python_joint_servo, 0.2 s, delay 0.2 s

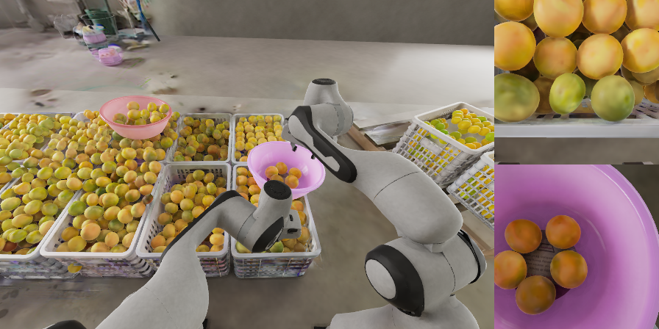R joints -4 3 23 -86 -1 89 94, 542 -131 534, 0 0 -100, -50 -87 0, 66. L joints -17 -35 -29 -140 -17 108 4, 247 3 391, 0 1 -100, 9 -100 -1, 53. Camera -69 64 1083, 69 3 -72, 6 -100 1
right.servo_j([-0.070, 0.056, 0.397, -1.505, -0.025, 1.557, 1.637])
right.gripper.move(0.066)
left.servo_j([-0.289, -0.604, -0.509, -2.439, -0.291, 1.883, 0.073])
left.gripper.move(0.053)

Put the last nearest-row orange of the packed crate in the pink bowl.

finish()
